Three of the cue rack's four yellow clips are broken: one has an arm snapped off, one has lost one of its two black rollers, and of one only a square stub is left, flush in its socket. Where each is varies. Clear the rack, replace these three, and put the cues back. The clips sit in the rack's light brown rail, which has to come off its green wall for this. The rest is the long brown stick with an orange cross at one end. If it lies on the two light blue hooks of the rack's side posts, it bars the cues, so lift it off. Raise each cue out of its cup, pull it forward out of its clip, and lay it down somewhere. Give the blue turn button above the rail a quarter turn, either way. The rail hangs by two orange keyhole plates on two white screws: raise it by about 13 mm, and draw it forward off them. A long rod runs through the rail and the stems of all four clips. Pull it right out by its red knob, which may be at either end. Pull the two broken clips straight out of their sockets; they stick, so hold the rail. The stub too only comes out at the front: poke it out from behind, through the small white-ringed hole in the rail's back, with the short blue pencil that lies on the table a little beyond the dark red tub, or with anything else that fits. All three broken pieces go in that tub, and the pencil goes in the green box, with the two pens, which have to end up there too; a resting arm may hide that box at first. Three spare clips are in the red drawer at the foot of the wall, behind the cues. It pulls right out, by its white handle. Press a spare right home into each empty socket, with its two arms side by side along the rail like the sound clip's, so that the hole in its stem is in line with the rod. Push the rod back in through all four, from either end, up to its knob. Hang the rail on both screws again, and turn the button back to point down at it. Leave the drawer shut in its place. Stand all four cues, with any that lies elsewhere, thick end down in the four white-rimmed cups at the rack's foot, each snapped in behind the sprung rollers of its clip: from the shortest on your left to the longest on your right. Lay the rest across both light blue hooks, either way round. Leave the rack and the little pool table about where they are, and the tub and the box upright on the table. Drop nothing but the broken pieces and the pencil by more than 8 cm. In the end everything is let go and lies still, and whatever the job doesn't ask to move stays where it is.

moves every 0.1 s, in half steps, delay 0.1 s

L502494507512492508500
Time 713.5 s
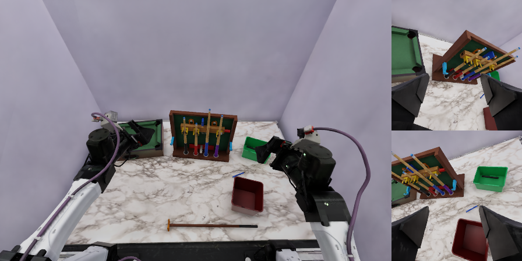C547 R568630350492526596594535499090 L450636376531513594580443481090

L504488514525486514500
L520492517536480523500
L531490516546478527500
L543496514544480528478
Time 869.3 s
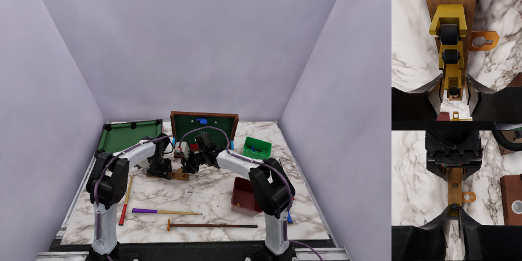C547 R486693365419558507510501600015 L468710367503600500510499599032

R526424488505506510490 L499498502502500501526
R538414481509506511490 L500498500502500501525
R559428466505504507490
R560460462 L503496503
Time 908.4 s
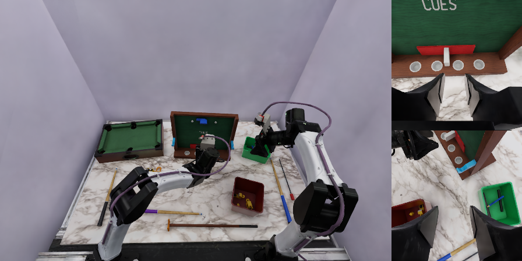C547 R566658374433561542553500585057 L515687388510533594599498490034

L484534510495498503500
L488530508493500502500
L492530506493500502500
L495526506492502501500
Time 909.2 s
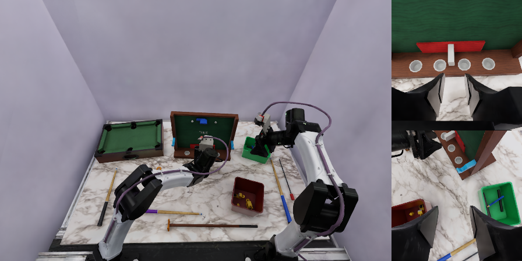C547 R566658374433561542553500585057 L513693391508536593600501492034

L495510503
L494508500
L496508499
L496508499
L497508500
L497508500
L498506499
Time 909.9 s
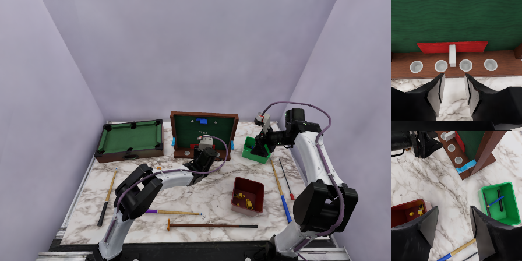C547 R566658374433561542553500585057 L512694392507537593600501492034

L498504499
hold
hold
hold
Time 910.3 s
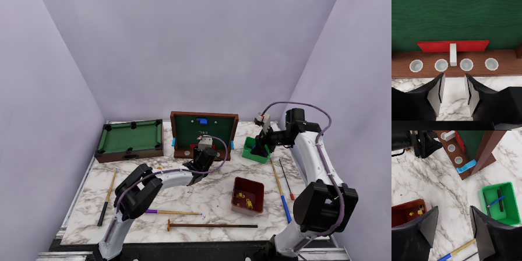C547 R566658374433561542553500585057 L512694392507537592600500492034

L500508516497498500500
L499516528
L499514528
L496514529
L499510526
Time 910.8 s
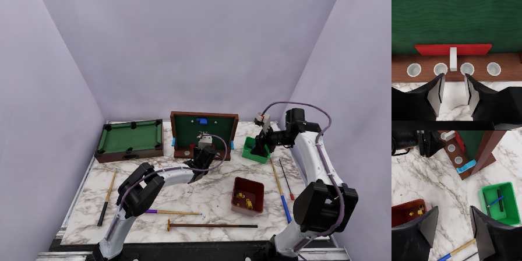C547 R566658374433561542553500585057 L512697395506539592600500494034

L505502528
L504500522
L501502517
L501500517
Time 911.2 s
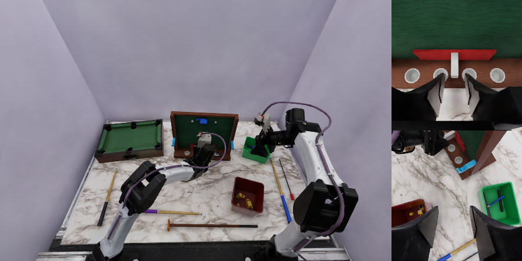C547 R566658374433561542553500585057 L512698399506539592600499494034

L503500518
L503500521502500501500
L500502518
L501500511
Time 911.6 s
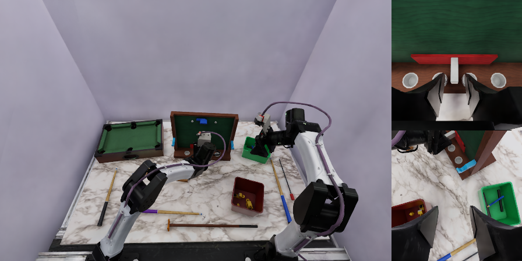C547 R566658374433561542553500585057 L512699401506539592600498494034

L500498506
L500496503
L503494503
L502494501
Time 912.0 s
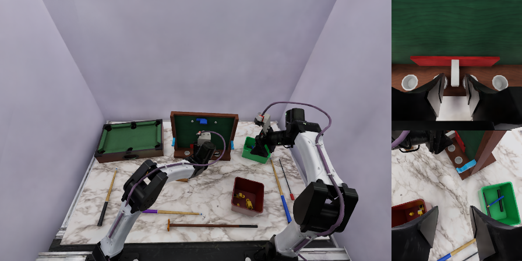C547 R566658374433561542553500585057 L512699402505539592600498495034

L500494503
L500496503
L500496503
hold
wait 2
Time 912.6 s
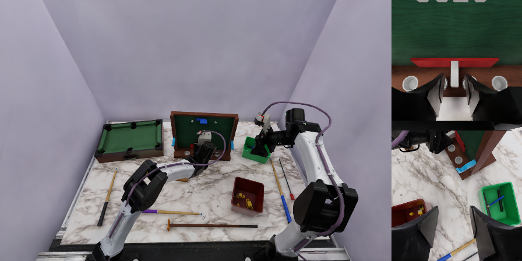C547 R566658374433561542553500585057 L512699403506539592600499494034

hold
L500500500500500500466
L500500500501498498466
L500500500500498500477
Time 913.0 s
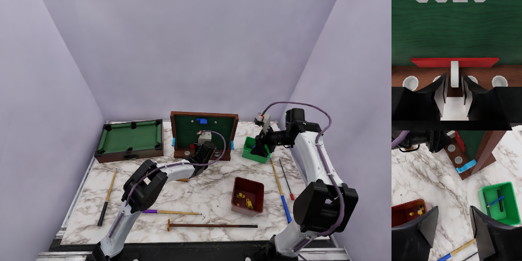C547 R566658374433561542553500585057 L512699403506539592600500494017

L500500500500498500488
L499494486503496497488
L497490473505494494488
L494490455505494494490
L489492443504492495490
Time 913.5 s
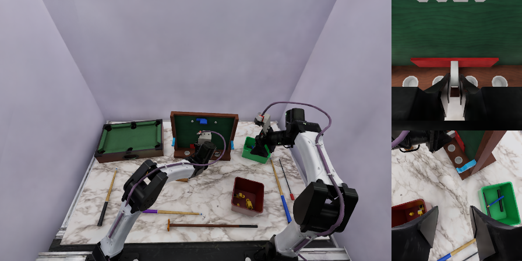C547 R566658374433561542553500585057 L512699402506538592600499494012

L488492428
L488492426
L488490428
L487488436498496499490
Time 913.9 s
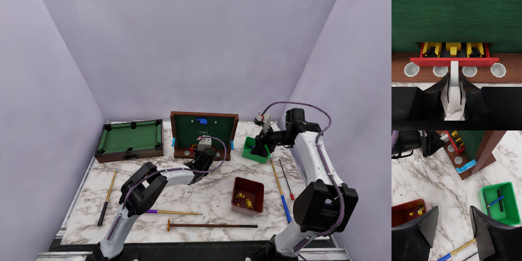C547 R566658374433561542553500585057 L512700395505537593600499495012

L488486444
L488484453
L489484458498498499490
L489484461
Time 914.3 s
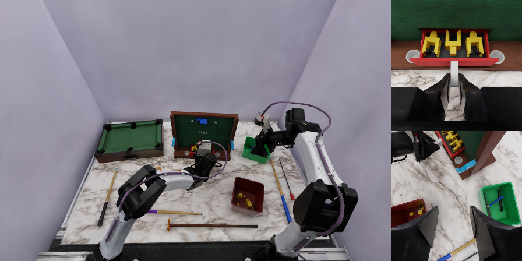C547 R566658374433561542553500585057 L511700389504538593600499495012

L490484460499500502490
L490484460
L492486461
L492484466
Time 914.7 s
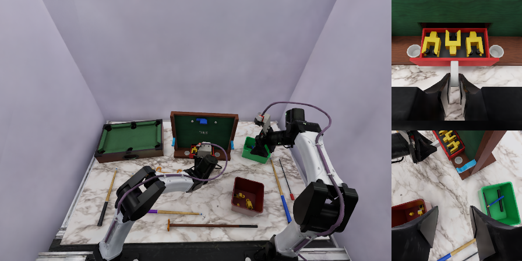C547 R566658374433561542553500585057 L511700386505538592600500495012

L493484472
L493484475
L491484476
L491484476
L491484476
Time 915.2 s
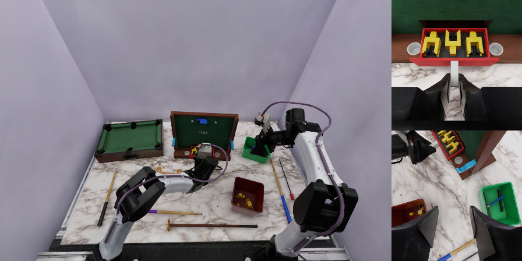C547 R566658374433561542553500585057 L511701385505538592600500495012

L493484481
L495484490
L497486500
L498486506
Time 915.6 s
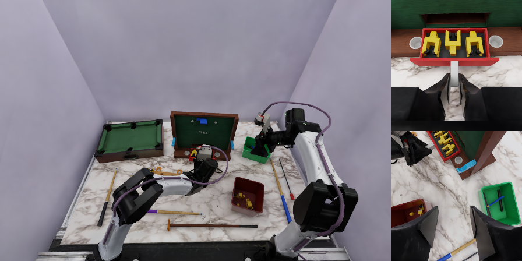C547 R566658374433561542553500585057 L510700381505540592600502494012

L499486507
L500488506
L502490507
L502492507
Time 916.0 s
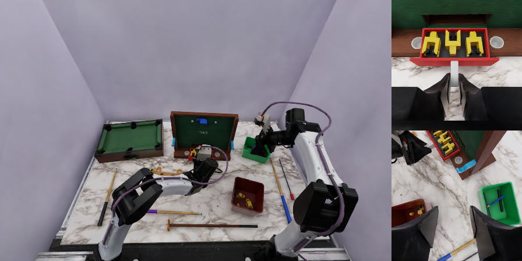C547 R566658374433561542553500585057 L510700381504539592600502495012

L503494505
L503494505
L505494504
L503494505
L503494503
L503496503
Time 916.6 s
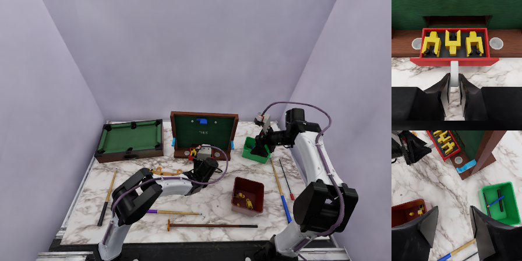C547 R566658374433561542553500585057 L510699381504539592600501495012

L503498503
hold
hold
hold
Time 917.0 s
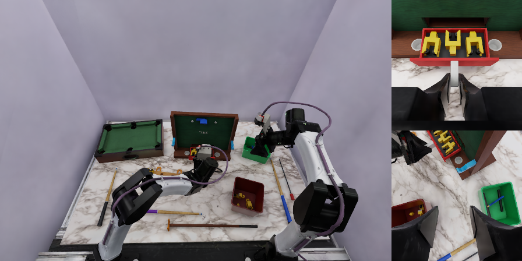C547 R566658374433561542553500585057 L510699382504538592600500495012

hold
L496492480499500502490
L489486461497500503490
L501474456499514502490
L518470452499532502490
L525476453500546503490
L530486454502558504490
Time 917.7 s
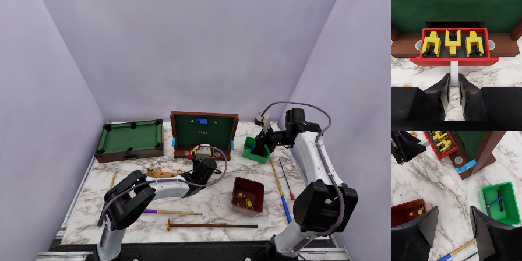C547 R566658374433561542553500585057 L510693378510537593600498491012

L522494450502562507490
L519496451502564507490
L514496448500564506490
L505496451500564506490
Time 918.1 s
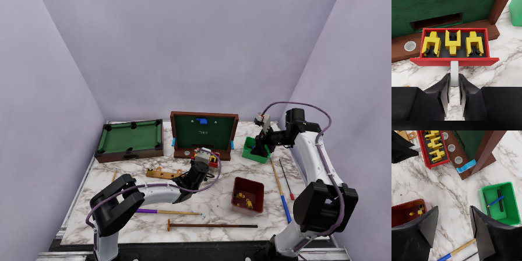C547 R566658374433561542553500585057 L512691370532537587594499466012

L501502448500566506490
L500506442502568504490
L502512438502568504490
L503516433500568506490
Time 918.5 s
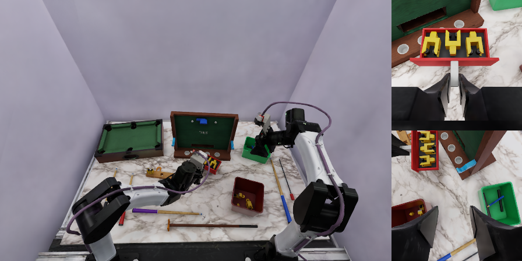C547 R566658374433561542553500585057 L509690365551538577583500444012

L507516432502570504490
L508516427502572504490
L511520424502572501490
L509524423502570501490
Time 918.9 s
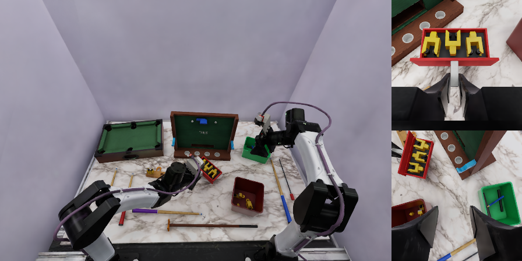C547 R566658374433561542553500585057 L507691358569540561566501425012

L512526423502570501490
L513528421502570501490
L515528423502570501490
L515532423499570502490
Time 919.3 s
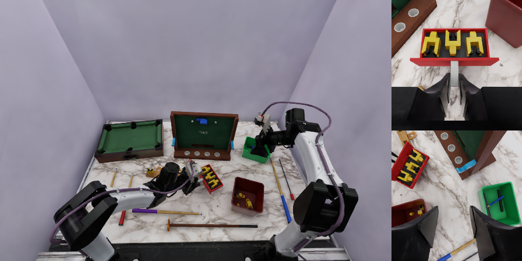C547 R566658374433561542553500585057 L507693351582540541545501411012

L512540423496570505490
L506552423492568506490
L506560436491562508490
L505560449488554508490
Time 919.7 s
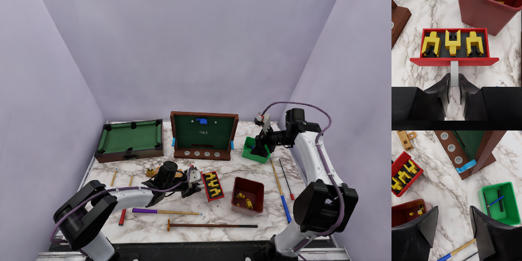C547 R566658374433561542553500585057 L509694344589540521521504402012

L506554468490544505490
L506548481493536502490
L505542483493528502490
L502542483490518502490
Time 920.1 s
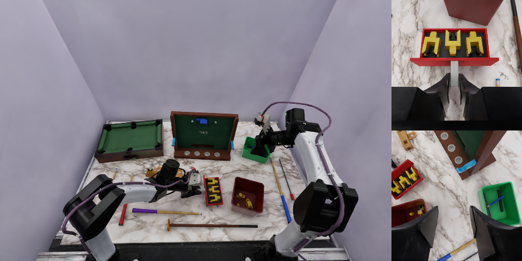C547 R566658374433561542553500585057 L509699343591542508507505400012

L502540480489512504490
L502540483487508502490
L501544487487506502490
L501544490487504502490
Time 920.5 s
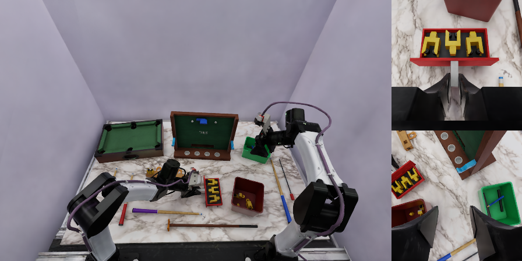C547 R566658374433561542553500585057 L509701344590542507505505400012

L499544492487502502490
L498538490487502502490
L499534489487504502490
L498532485487506502490
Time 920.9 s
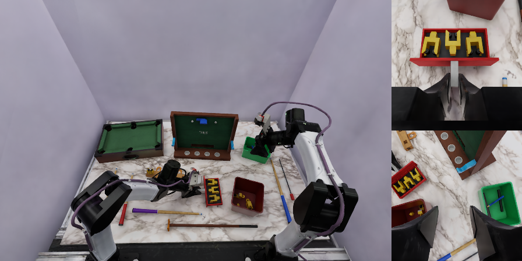C547 R566658374433561542553500585057 L510703344590542508507505400012

L498532485487506502490
L498532485487506502490
L498532485487506502490
L499530483487506502490
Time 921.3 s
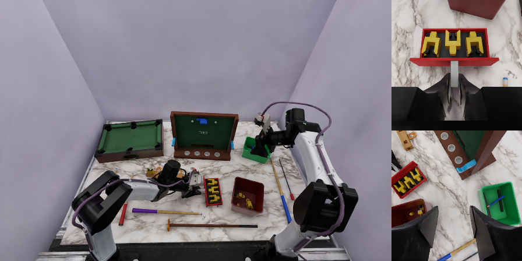C547 R566658374433561542553500585057 L509704344590543508507504400012

L500516484492506501490
L500508484494506500490
L501508487496506502490
L498508490
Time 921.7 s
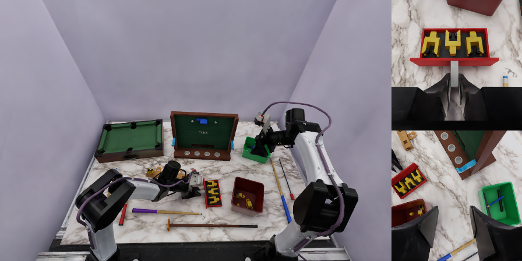C547 R566658374433561542553500585057 L509706344590543506506500400012

L498506493
L498506496
L498506496
L497506497
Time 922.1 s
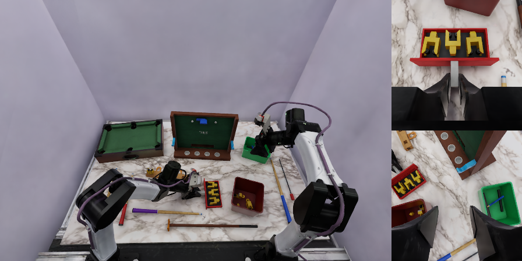C547 R566658374433561542553500585057 L509706343590543504505500400012

L497506497
L497506497
L497506497
L497506497
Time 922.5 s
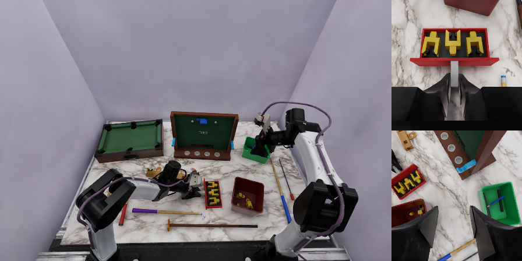C547 R566658374433561542553500585057 L510706343590543504504500400012

L497506497
L497506497
L497506497
L496504499
L497506497
L497504497
L498496511499482502490
L499488526498466499490
L498480533498450499490
L497472537498438496490
L493468542500428494490
L490464545502424491490
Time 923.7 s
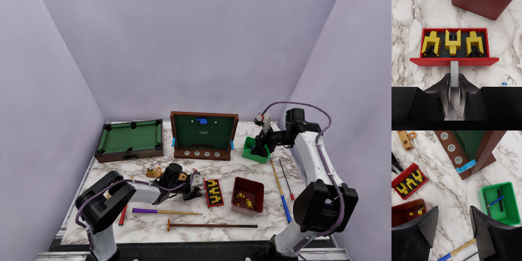C547 R566658374433561542553500585057 L510706344589544515517499401012

L489466543504422490490
L486468541505422488490
L482470535504424490490
L478474531504424490490
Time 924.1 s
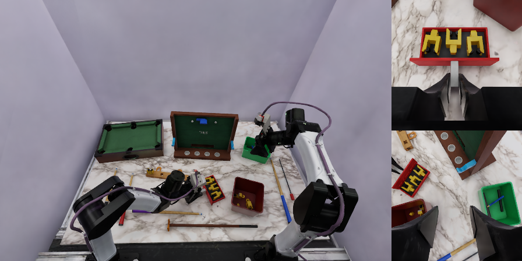C547 R566658374433561542553500585057 L511706345581546538543499410012

L482478521504434493490
L484480515504444493490
L487482512505450491490
L487484512505452491490
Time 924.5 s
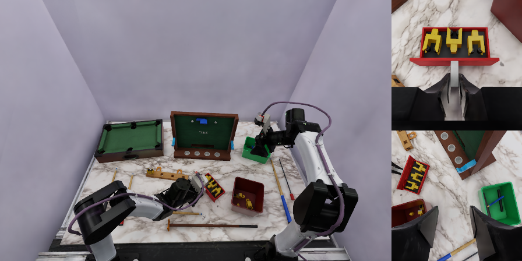C547 R566658374433561542553500585057 L511706345570546555562500422012

L492488506505464491490
L495492503505476494490
L497494503505484494490
L501496498505490494490
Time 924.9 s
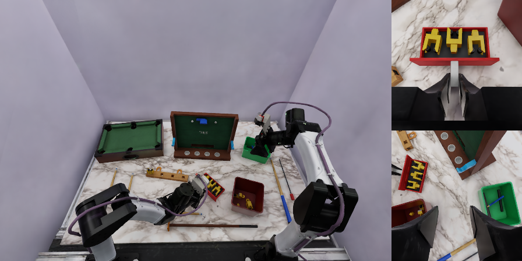C547 R566658374433561542553500585057 L511706344563546563570500429012

L504500495504494495490
L507502492504496495490
L508504491
L505504491
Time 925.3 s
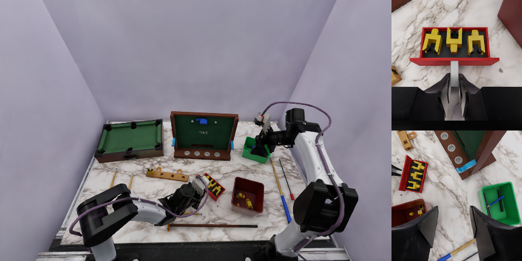C547 R566658374433561542553500585057 L511706344563545564571500430012

L504504493
L500504494
L500504494
L500504494
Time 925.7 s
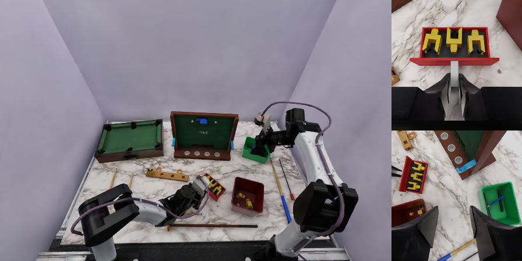C547 R566658374433561542553500585057 L512706343563544564572500430012

L500504494
L500504494
L497504495
L497504497
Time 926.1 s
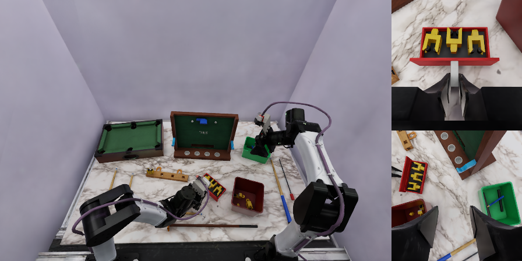C547 R566658374433561542553500585057 L512706343562543565572500431012

L497502497
L497502497
L497502497
L498502499
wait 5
L503490503501502498490
L510476506504502493490
L513466509506502490490
L518456513508502488490
R495512493505490488500 L516460512506502490530
R491524486508482475500 L515464510506502490530
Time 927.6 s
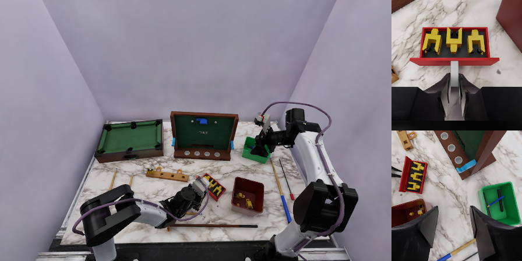C547 R566658374433561542553500585057 L512706343562542566573500431013

R482536479509474465500 L515464510506502490528
R470540471510468458500 L517456515509500487500
R464534468513464455500 L518452516510500485500
R464530466517462454500 L518450519510498485500
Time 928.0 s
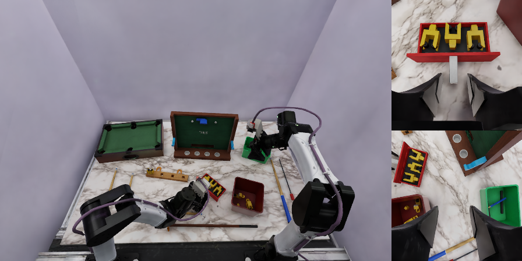C547 R562665371437569535542493590057 L512708342562545564572500431041

R465528464516462455491 L502440501508500488500
R464530466516464458491 L483432485505500491500
R463528470516464458487 L464426471504498493500
R464530471514466459493 L455422466505496491500
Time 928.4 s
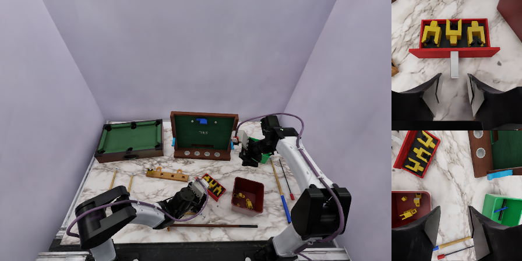C547 R554671365445580525521484597049 L509706340561547564572500430041

R467526477516466461489 L443430477505488486500
R470522479516468464493 L428442488502482483500
R484514488517476472495 L438454501500478482500
R484510491517478472493 L436448513502478480500
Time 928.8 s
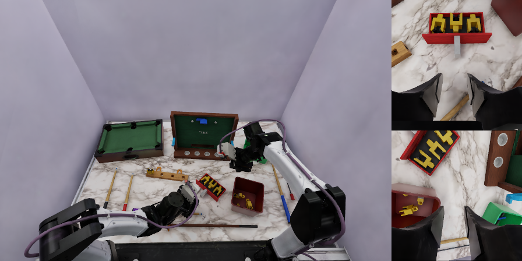C547 R547677359455588517500481598037 L500699333562546564572499431041

R485508492515478473494 L432442523503476481500
R481508491515476473495 L426442523503476481500
R479510487514474475494 L423438521505476483500
R482514487512476474494 L423442518500478484500
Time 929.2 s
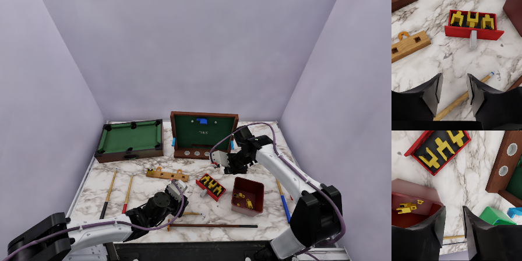C547 R543680356463592515485479597030 L489694333558543569578495438041

R484514488512476474500 L419452514499480489500
R482512490514476475500 L413458511494480492500
R484514488512474474500 L412466503490482496500
R485516490512474474500 L411472499487484499500
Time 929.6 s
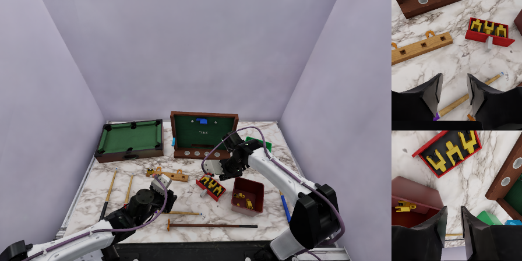C547 R539682353472595513471479593026 L475687336552540576584491447041

R491510495510482480500 L439480497490490499500
R493514496509482478500 L441478491487494499500
R493516496507480477500 L440474487485496502500
R488522492507476474500 L428464485483496501500
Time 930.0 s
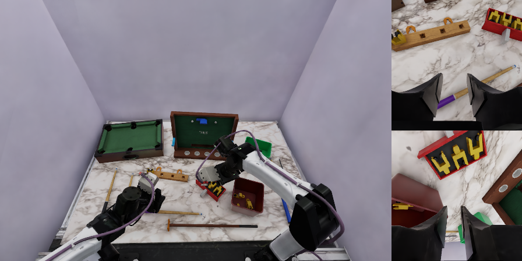C547 R536684351479597514459478589026 L463689334545548575588489455041

R486526488507470471500 L421442487487496499500
R489526488506470468500 L426440478487502499500
R494522492507472471500 L442448475487508499500
R497522495506472468500 L443446477489510501500
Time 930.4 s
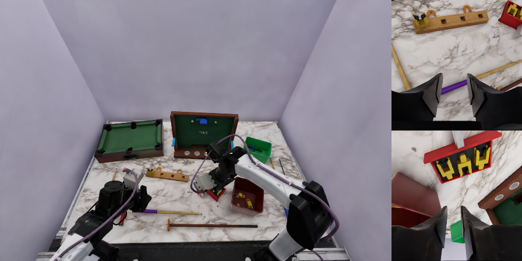C547 R533687348487598513445482581026 L449685332538556573592485464041

R500522494506470468500 L445440478492512501500
R502520494506472468500 L449438485496512502500
R501520496504474474500 L446436498500506506500
R501520498506480478500 L445440505503502508500
